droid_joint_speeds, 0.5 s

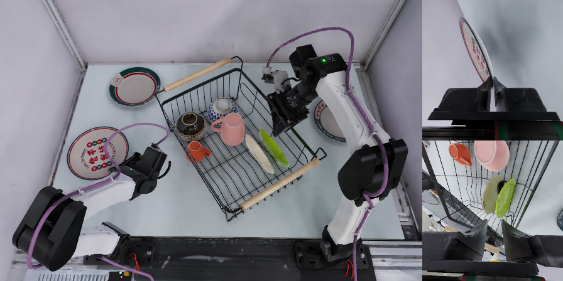R joints 16 104 105 -81 -23 -17, 309 -158 202, 6 42 -90, 58 -75 -32, 34. L joints -28 73 25 -17 -53 30, 238 344 69, 59 59 -55, -38 -40 -83, 5. Camera -176 13 958, 51 3 -86, 2 -100 -2

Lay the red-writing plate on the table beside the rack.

[0.00, 0.00, 0.00, 0.01, 0.00, -0.01, 0.59, 0.00, 0.00, 0.00, 0.00, 0.00, 0.00, 1.00]
